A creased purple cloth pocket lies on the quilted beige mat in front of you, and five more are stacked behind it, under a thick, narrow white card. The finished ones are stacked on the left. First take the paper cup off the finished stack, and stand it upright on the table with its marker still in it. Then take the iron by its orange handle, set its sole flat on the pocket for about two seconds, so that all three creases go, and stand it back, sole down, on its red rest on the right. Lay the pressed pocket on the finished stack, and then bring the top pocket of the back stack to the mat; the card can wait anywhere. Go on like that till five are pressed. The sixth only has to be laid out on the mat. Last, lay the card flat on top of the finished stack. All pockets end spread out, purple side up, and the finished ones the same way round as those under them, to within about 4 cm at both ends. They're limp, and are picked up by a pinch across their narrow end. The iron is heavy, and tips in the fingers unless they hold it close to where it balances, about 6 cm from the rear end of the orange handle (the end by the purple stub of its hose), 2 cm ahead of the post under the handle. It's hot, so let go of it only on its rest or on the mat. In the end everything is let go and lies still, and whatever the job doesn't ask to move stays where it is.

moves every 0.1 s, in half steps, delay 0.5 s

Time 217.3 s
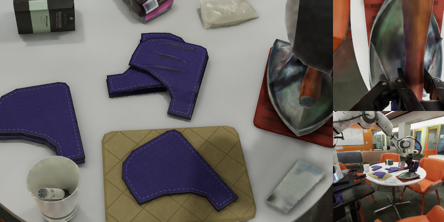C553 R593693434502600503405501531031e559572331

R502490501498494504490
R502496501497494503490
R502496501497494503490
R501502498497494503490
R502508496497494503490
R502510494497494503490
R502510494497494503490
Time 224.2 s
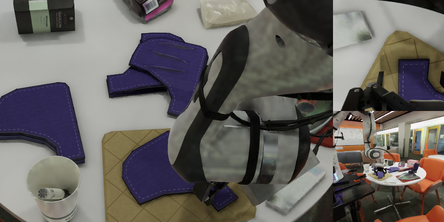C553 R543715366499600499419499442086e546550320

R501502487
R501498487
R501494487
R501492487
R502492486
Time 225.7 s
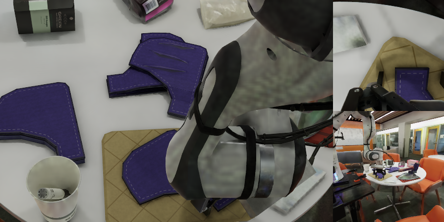C553 R543718364501600500419500441086e544552322

hold
R500502500499500502460
R500502500499500502460
R500502500499500502460
R500502500499500502460
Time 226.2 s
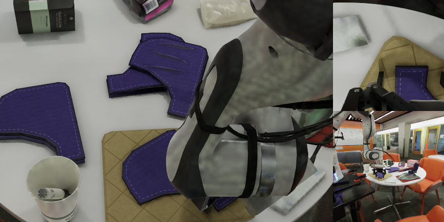C553 R543717364501600500419501441086e544551321

R500502500499500502460
R498502499499500502460
R498502499499500502460
R498502499500500500460
R497502501500498500460
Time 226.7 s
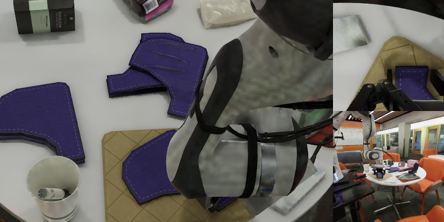C553 R544717364501600500419501441053e545551321

hold
hold
hold
hold
R500494500
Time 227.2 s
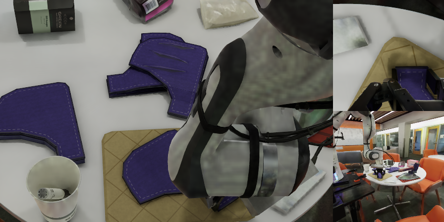C553 R543717364500600500419500441049e545550320

R500486500
R498462504
R497436507
R489400515
R482374521
R474354526
R469346528
R462350534500506500490
R458356538502512501490
R448368550502516501490
R440378559502516501490
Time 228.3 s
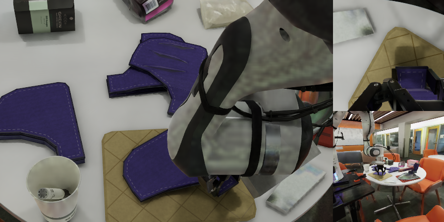C553 R542707368500600500420500440049e545544315

R430404562502516501490
R425430564502516501490
R427452560500514500490
R425474559500514500490
R421488562500514500490
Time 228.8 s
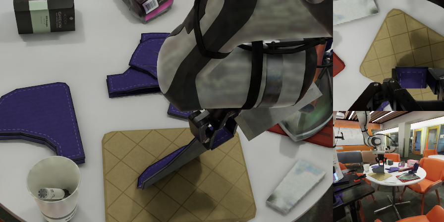C553 R535679378500600500418500442049e543531299

R421500564500512500490
R416510569500512500490
R416514571500512500490
R418514571500512500490
R417512573500512500490
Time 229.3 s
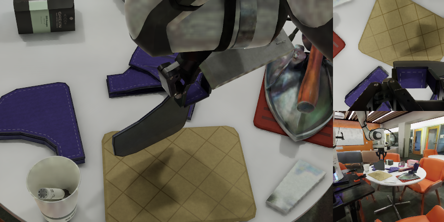C553 R522667387499600502415500448049e539529297

R414512574500512500490
R417512573500512500490
R415512573500514500490
R412512574501514498490
R413512572501512498490
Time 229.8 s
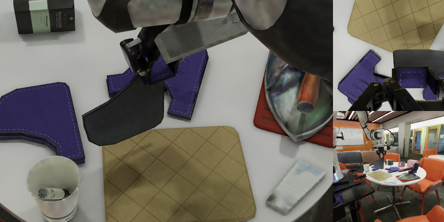C553 R509667396499600502413500451049e535533302

R412514574501512498490
R412514574500512500490
R414516574500512500490
R412516575501512498490
R410516575501512498490
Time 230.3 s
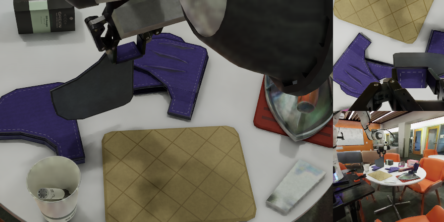C553 R495667406498600502410499456049e530540309

R410516575501512498490
R408516574501512498490
R407518576503512499490
R423520565503510499490
R428528552503510499490
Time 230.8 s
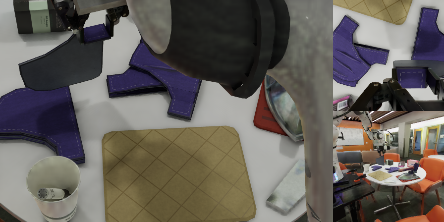C553 R479666417498600502408499461049e523551316

R433536539503510499490
R448546515503510499490
R460554492503510499490
R481562464503510497490
R494564447505510498490
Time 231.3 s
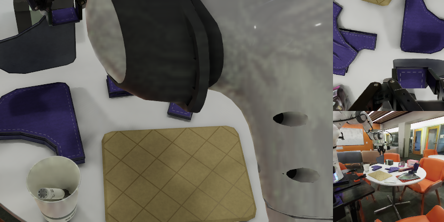C553 R466667427497600502406498466049e517562321

R504556445505508498490
R516552433503508497490
R521544424502506496490
R524538423502506496490
R526542418500504496490
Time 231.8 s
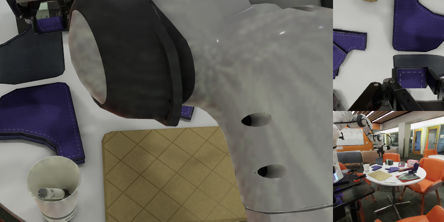C553 R460675425497600502405498469049e514568323

R527544416
R525542421
R525546421502504496490
R525548420
R519538434
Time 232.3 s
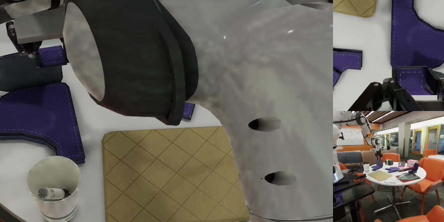C553 R462686413498600500404498471049e514564320

R521542435
R520544437503504497490
R517532451505504498490
R515532454505504498490
R515530461505504498490
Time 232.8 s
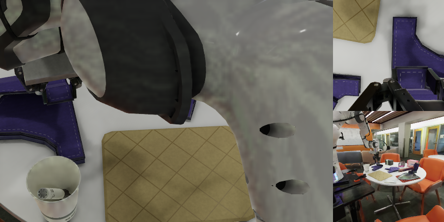C553 R466696400499600498404499471049e513560318

R514528462505504498490
R512522471505504498490
R509520478505504498490
R507518483507504499490
R505518487507504499490
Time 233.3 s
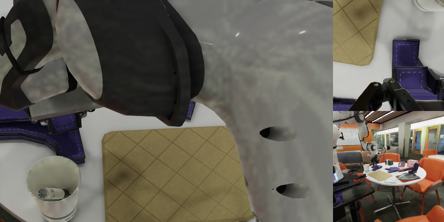C553 R469704391500600497404499471049e513560318

R505520489507504499490
R504518491505504498490
R504520495505504498490
R503522497505504498490
R503524499507504499490
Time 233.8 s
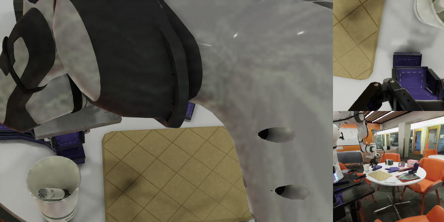C553 R470708386500600497404499471049e512560317

R502522501507504499490
R500518500507504499490
R499514502505504498490
R500510504505504498490
R500510504505504498490
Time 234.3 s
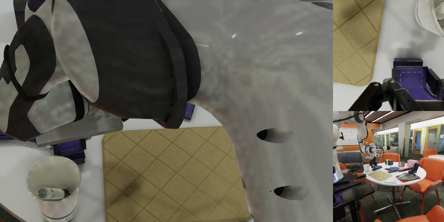C553 R471710384500600497404499471049e512560317

R500510504505504498490
R498510504
R499508502
R499504502
hold
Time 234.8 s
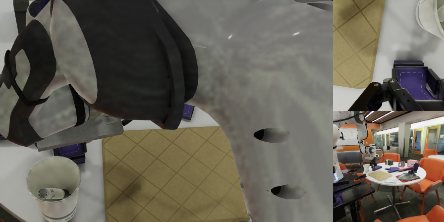C553 R471711384500600498404499471049e512561318

hold
hold
hold
hold
hold
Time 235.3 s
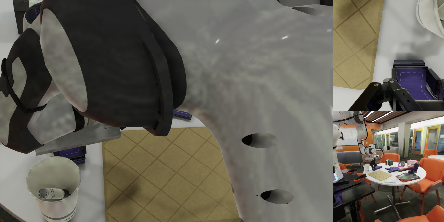C553 R471712384501600500404501472049e510561317

R500498500499500502517
R500496500499500502517
R500496500499500502517
R500496500499500502511
R500488500499502502500
R500480500500504500500
R500460500502508501500
R503442499502512501500
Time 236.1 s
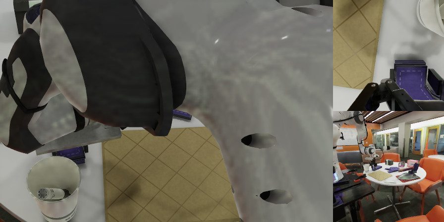C553 R471712384501600500404501472064e510561317

R517440501503514499500
R534442501501514498500
R559462510501518498506
R577480518499520497506
R563492511498518499505
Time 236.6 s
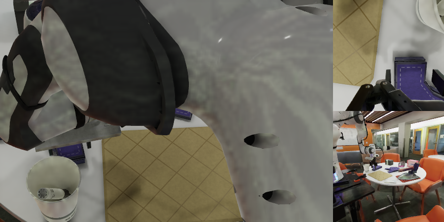C553 R471710386500600502403500475066e511560317

R567500517500518500500
R567504522500520500500
R565506525502520501500
R571508532504522502506
R574512536504524502506
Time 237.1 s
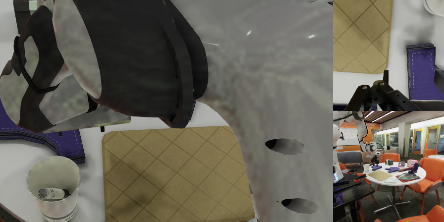C553 R480703391501600504401502484072e514555315

R570514534503522503505
R572518539503522503500
R573520542505522504500
R568520544506522502500
R568522549506522502506
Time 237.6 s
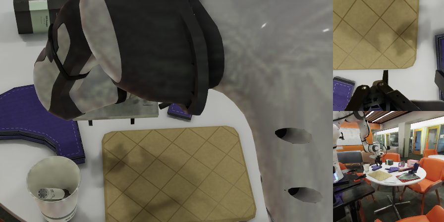C553 R493703398503600506400503495079e518556318

R568522550506522502506
R563522551506522502500
R561530550506522502500
R554534547505520504500
R546536541505518504500
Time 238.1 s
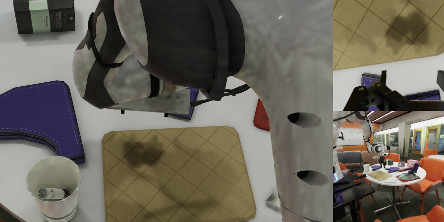C553 R509705404503600509400502509080e524557321

R530532532503512503500
R518534525501508503500
R508536521501506503500
R503536519501506503500
R503536519
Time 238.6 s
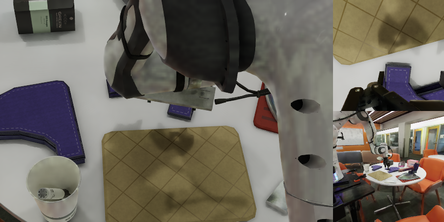C553 R522707412504599511402501520085e528561324

R502530516
R499528513
R497528512
R495526511
R493526510
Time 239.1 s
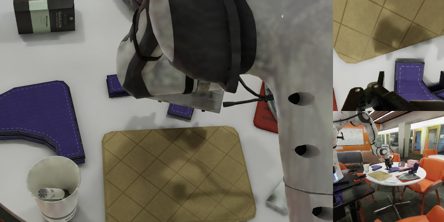C553 R525711414504599512403501523085e529565326

R494526508
R494524508
R494520508
R494516508
R494512508
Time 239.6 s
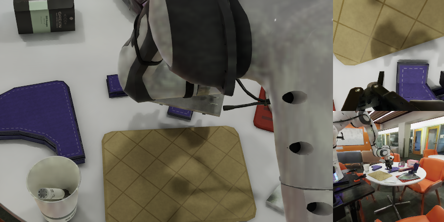C553 R526714415504599512403502524085e529567328

R494512508
R495510507
R494508504
R497506503
hold
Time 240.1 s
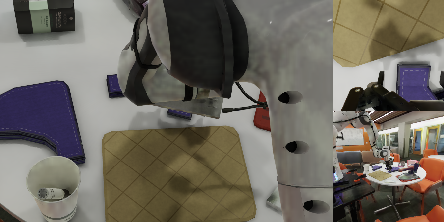C553 R526716415504599512403501524085e529569328

hold
hold
hold
hold
R499498497
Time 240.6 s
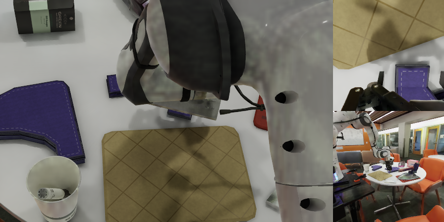C553 R525718416503599512403500526085e529570329

R499498497
hold
hold
hold
R501496498
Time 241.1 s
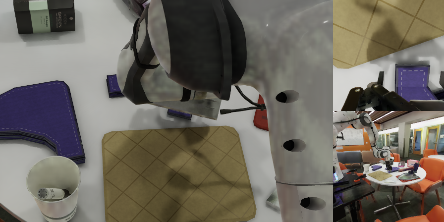C553 R525718416503599512403500525085e529570329

R501494498
R501494498
R501494498
R501494498
R501494498
R501494498
R501494498
R502496496
R500496496
R501498494
R501500494
R501500494
R500500496
hold
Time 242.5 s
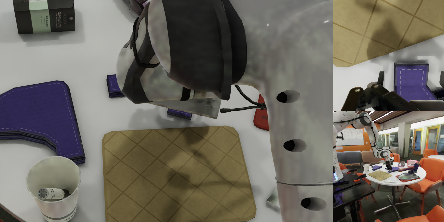C553 R525717416503599512403500525085e529570329

hold
hold
hold
R500500500500500500460
R500500500500500500460
R500500500500500500460
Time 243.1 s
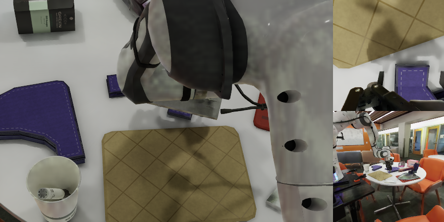C553 R525717416503599512403500525085e529570329

R500500500500500500460
R500500500500500500460
R500500500500500500460
R500500500500500500460
R500500500500500500460
R500500500500500500460
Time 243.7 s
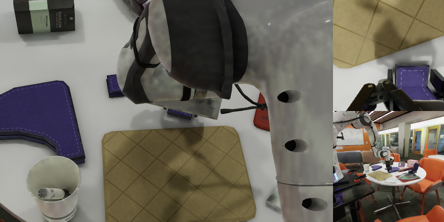C553 R525717416503599512403500525051e529570329

hold
hold
hold
hold
R500492500
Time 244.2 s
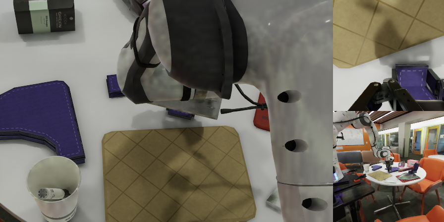C553 R525717416503599512403500525049e529569328

R500484500
R501460503496500500490
R502440505491500501490
R505408515486500503490
R509386525483500504490
R516370539483498504490
R520366550482498506490
R524372560486484503490
R524382571491468501490
R520400570496462500490
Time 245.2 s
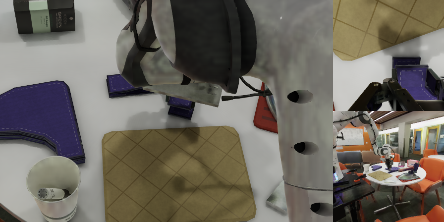C553 R524706417502600508403500525049e531564326

R518416566496462498490
R508436543497468497490
R501450522498472495490
R487468486500470496490
R475478457500468496490
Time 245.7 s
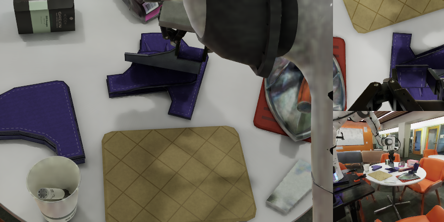C553 R527681427499600501401499513049e535556323

R469488430498466495490
R466494416500464496490
R470496418502466494490
R476504414504466495490
R482508410504464495490
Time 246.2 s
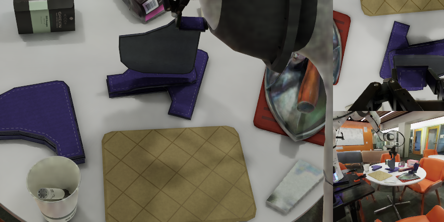C553 R524671429498600500400498493049e536553321

R489510417504468495490
R506522420504466495490
R519532424506466496490
R525534435506468496490
R537540438506470496490
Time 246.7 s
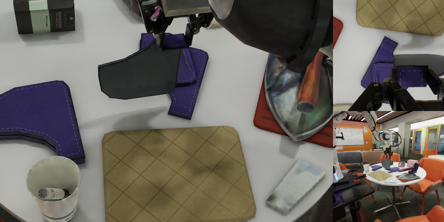C553 R516671414498600498404497471049e536545315

R544544443505470498490
R548546449505470498490
R550550448505478498490
R552550448505488498490
R546544452505494498490
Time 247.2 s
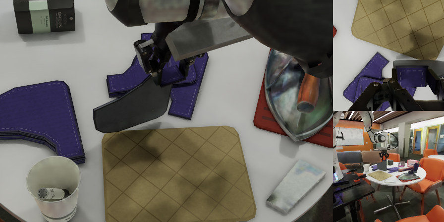C553 R517678399499600498412498453049e537540310

R546544452
R546546452
R544542458
R547548457
R548554458
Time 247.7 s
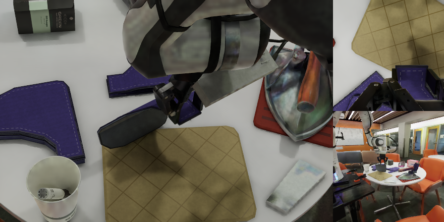C553 R524687388499600498418498443049e539539309

R541550470
R541558470
R540564473
R533552484
R531554487
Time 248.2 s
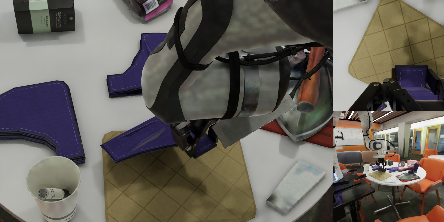C553 R532696376499600498418499442049e542539310

R530550491
R529548493
R525540498
R521538502
R517534505
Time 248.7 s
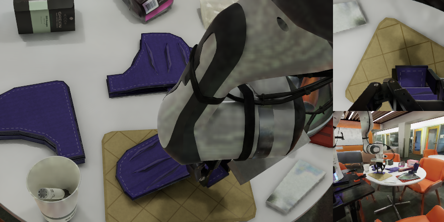C553 R538705368500600498418499442049e544542313

R517532507
R516530509
R513526510
R513528510
R512528512
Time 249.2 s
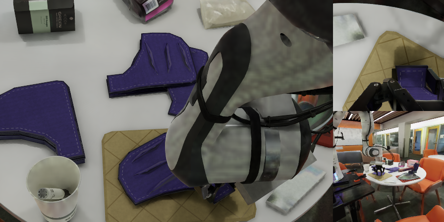C553 R541710364500600498418499442049e545545316

R512528512
R512524514
R511520515
R510516517
R509514519
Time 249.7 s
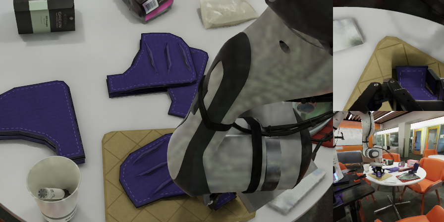C553 R542713362500600499418499442049e545547318

R509512519
R506510516
R502508512
R498504506
R497500503
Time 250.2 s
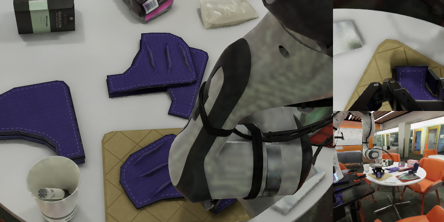C553 R543715362500600499419500441049e546549319

R496498500
R496496498
R496496498
R496496498
R496496498
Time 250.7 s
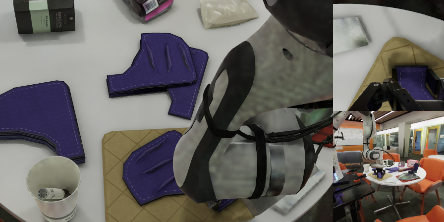C553 R544717364500600500419500441049e547551321

R497496497
R497496497
R497496497
R497496497
R499496497
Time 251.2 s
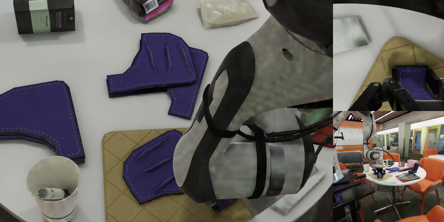C553 R543717364500600500419500442049e546551321

R499496497
R501496498
R501496498
R501496498500500500517
R501496498500500500517
R501496498498500499517
R501496498498500499511
R502488496
R502482496497504501500
R503462497497510501500
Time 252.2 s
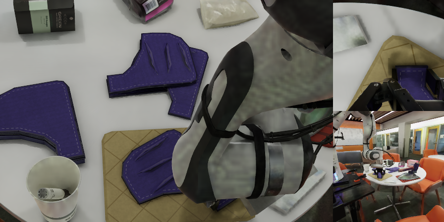C553 R543717364500600500419500442055e546551320

R503444497497514501500
R514426513497520501500
R523414523497524501500
R540408545497530501500
R552408561497534501500
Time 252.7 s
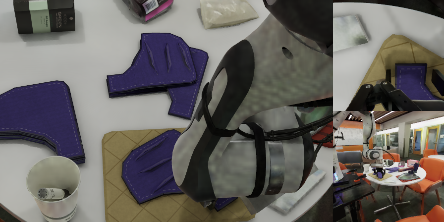C553 R543715365500600501418501442066e546548318

R561412576497536503500
R566416585497536503500
R568422592497536503500
R569428594497536501500
R563444592497534503500
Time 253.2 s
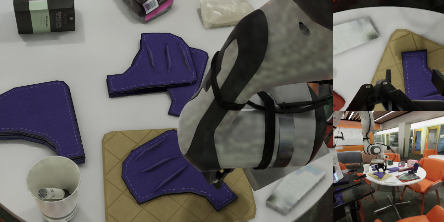C553 R547700370501600501411501455066e547540311

R558456588497532503500
R551470578497528503500
R553484579497526503500
R554496584497526503500
R554506584497524503500
